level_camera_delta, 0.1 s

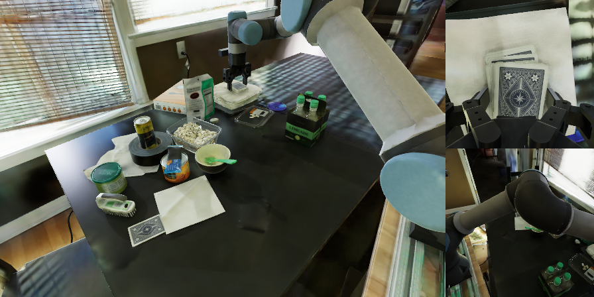R 50 423 1042, 0 100 0, 83 0 55, 74. Camera 526, -3 60 80, 100 4 0

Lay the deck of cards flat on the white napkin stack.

R500503500500500500460
